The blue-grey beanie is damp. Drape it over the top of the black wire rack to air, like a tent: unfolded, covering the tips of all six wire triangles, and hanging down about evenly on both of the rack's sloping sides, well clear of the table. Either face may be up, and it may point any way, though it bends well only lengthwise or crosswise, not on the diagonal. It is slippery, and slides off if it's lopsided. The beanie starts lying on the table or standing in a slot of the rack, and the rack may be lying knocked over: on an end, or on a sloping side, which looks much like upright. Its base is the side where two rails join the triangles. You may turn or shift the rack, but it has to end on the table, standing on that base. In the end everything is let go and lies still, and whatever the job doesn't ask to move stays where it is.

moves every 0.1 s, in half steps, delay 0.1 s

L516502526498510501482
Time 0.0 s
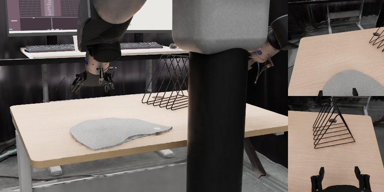C512 R564548550458556571586501551071e627479437 L465549506480557579597501524070e495478382

L531504551497522500482
L539502568498526501487
L521500544500516503500
L524500544500516500500
L534506555497522500500
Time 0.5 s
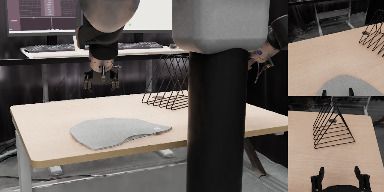C512 R564548550458556571586501551071e627479437 L472551517493560580600502507053e488486388

L537502569498526501500
L521498544501516502500
L521498544501516502500
L533506553496522501500
L536502568497526502500
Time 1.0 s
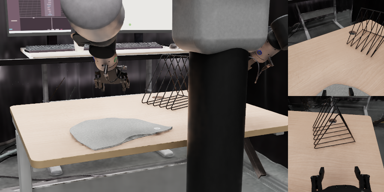C512 R564548550458556571586501551071e627479437 L479552528506561579600502491053e481494397

L521498547501516502500
L521500544500516500500
L533506553497522500500
L534502569498526501500
L521500547500516503500
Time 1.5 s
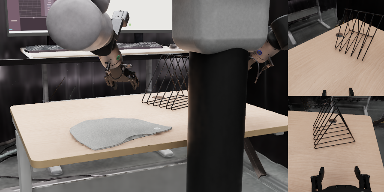C512 R564548550458556571586501551071e627479437 L487553541521563575596501473053e473501410

L520500545500516503500
L533504553497522502500
L534502569498524501500
L522498548500516500500
L524500547498516501500
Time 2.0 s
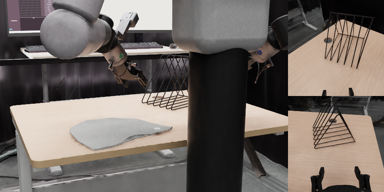C512 R564548550458556571586501551071e627479437 L494554554533565569590502456053e466506429

L534504555497522502500
L537502569498524501500
L522500548500516500500
L524502547500516503500
L534508555497520502500
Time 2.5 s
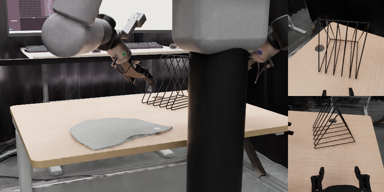C512 R564548550458556571586501551071e627479437 L501555565543566561582501442053e463506444

L538502564498522501500
L524500547500514500500
L520510535500508500500
L521520527498508501500
L522518524498508501500
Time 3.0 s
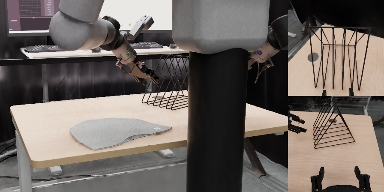C512 R564548550458556571586501551071e627479437 L508558576550567554574500432053e464505459

L517512520
L513510515
L512510514500504500500
L511508512
L510506510
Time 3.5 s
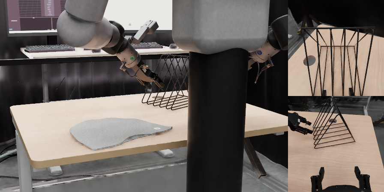C512 R564548550458556571586501551071e627479437 L511561580552568552571500430053e466504465

L509506509500502500500
L507508510
L506506508500504500500
L505502504
hold
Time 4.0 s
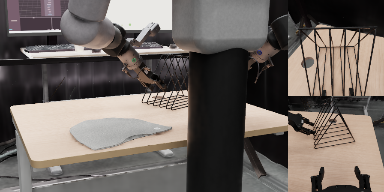C512 R564548550458556571586501551071e627479437 L513563582553568551570500428053e468503468

hold
hold
L509506506
L515514511
L515516511
L507508507
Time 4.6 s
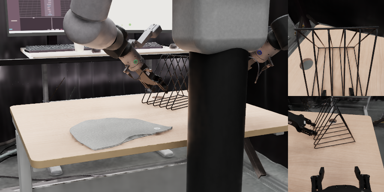C512 R564548550458556571586501551071e627479437 L515565583553568551569499428053e469503470

L505506507
L506508508
L507510507
L507508507
L506508508
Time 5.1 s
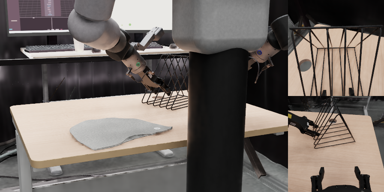C512 R564548550458556571586501551071e627479437 L517567585553568551569499428053e471503472

L505506507e493494510
L502504503501500502460e490494507
L496502501501500502460
L497502500500500500460
L497500500500500500466
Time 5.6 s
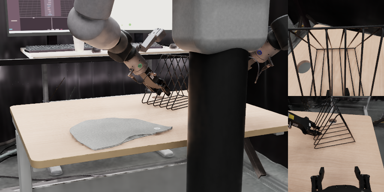C512 R564548550458556571586501551071e627479437 L518568585553568551569500428035e470502474

L498500501500500500466
L498500501500500500466
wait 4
L494468502504506509490
L488434504508510519490
L486424512513516525490
L489432515517520527490
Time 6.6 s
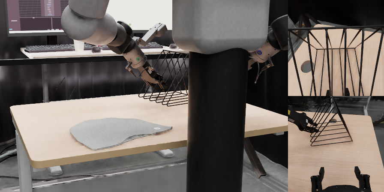C512 R564548550458556571586501551071e627479437 L515562585549572550566508425035e466501473

L488446514516522530490
L488448511516520530490
L489448513516520530490
L491448511516520530490
L489450513515520531490
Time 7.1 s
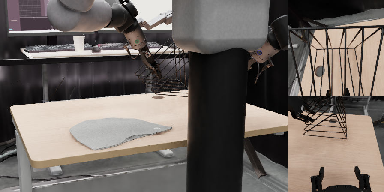C512 R564548550458556571586501551071e627479437 L511549588536577552543535417035e458495477

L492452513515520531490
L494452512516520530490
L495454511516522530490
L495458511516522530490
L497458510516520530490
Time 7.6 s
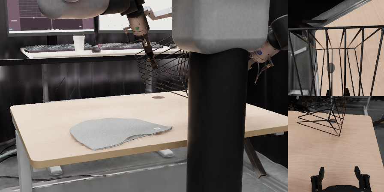C512 R564548550458556571586501551071e627479437 L508539590524579557515554418034e452488481

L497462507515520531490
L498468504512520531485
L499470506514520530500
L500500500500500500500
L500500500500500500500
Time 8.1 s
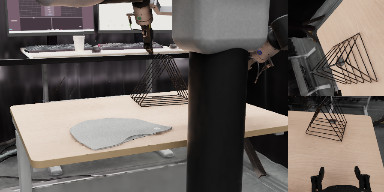C512 R564548550458556571586501551071e627479437 L507533591515577562493563423000e449482485

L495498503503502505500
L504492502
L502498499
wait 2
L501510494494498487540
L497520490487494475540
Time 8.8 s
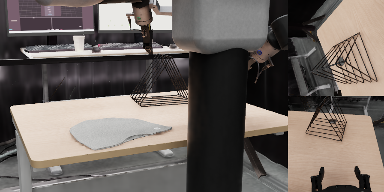C512 R564548550458556571586501551071e627479437 L507533591518578560494562422008e448482484

L487524489484490470540
L487524489482492468525
L487526489484492470512
L487528489482490471505
L494530487481492469500
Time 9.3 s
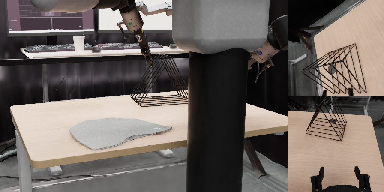C512 R564548550458556571586501551071e627479437 L505539588535579550515548414052e449486480

L495530489482492468500
L497532490484492470500
L500534490484492470500
L504532492485492472500
L503530493485492476500
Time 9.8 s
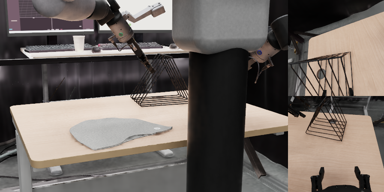C512 R564548550458556571586501551071e627479437 L505545586552574543529531410052e451489479

L504524495488494479500
L503514498493498490500
L503512498494498492500
L505512497495498489500
L503514498494496487500
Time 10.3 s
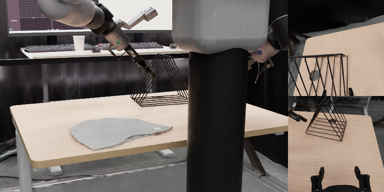C512 R564548550458556571586501551071e627479437 L506550585560570539536520409052e454491479

L502516496494496487500
L505514497494498487500
L502512496494498492500
L502506499
hold
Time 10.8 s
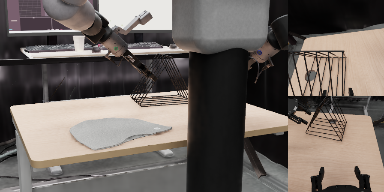C512 R564548550458556571586501551071e627479437 L507553584565566537539513409052e456491480

hold
hold
L521518509
L540534518
L541530493500498500500
L533516464500492500500
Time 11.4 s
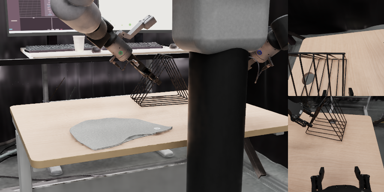C512 R564548550458556571586501551071e627479437 L513557586566565538540512409052e459493480

L524512437500490500500
L523508425500490500500
L511504450500492500500
L513502449499492498500
L514498441500488500500
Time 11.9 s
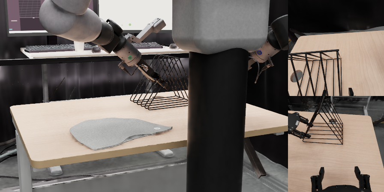C512 R564548550458556571586501551071e627479437 L517558574562565543548512413052e456499467

L513502449500494500500
L501490450501498494500
L483476446500498490500
L487482458500498493500
L473484500501506484500
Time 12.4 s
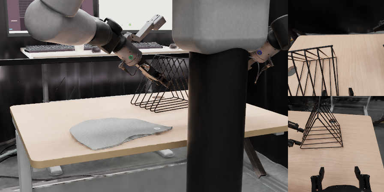C512 R564548550458556571586501551071e627479437 L516555560563563546552510415052e453500455

L462478529504512475500
L451486537504506482500
L467492536502504486500
L478498535501506487500
L479498537501504492500
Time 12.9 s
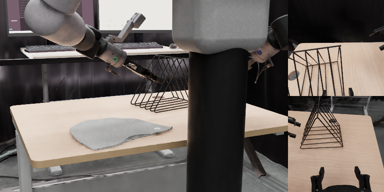C512 R564548550458556571586501551071e627479437 L510552566577549541546503411052e452499460

L483498532501502494500
L487496524501502494500
L489498520501502494500
L492498516501502494500
L492498516
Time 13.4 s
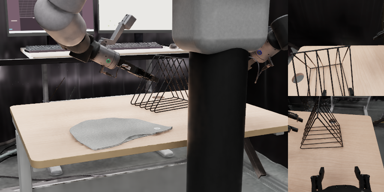C512 R564548550458556571586501551071e627479437 L507552571580545539544501410052e454497467

L492498516502502496500
L493496515
L494498512500500497500
L497496507
L498498504
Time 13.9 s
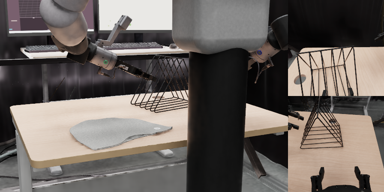C512 R564548550458556571586501551071e627479437 L506552574582542539543500410052e456497471

hold
hold
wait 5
L509502513500488500500
L517506527500478497500
L526510523500480497500
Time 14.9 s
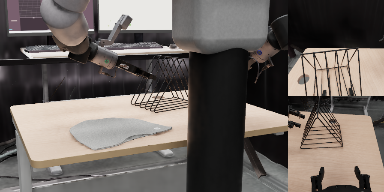C512 R564548550458556571586501551071e627479437 L506552577579542544548501412052e456497471

L524512520499486498500
L522508517500492500500
L513508511500494500500
L511510505
L511512505
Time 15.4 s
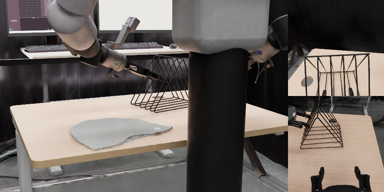C512 R564548550458556571586501551071e627479437 L511553581575541552556501417052e460500470

L512510506
L512508506
L512508506
L509508506
L505504504500500500460
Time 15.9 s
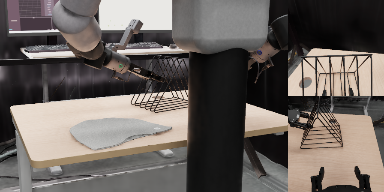C512 R564548550458556571586501551071e627479437 L513555583575541552557500418052e462500472

L501502502500500500460
L500502500500500500460
L500502500500500500466
L500502497500500500466
L500502497498500501466
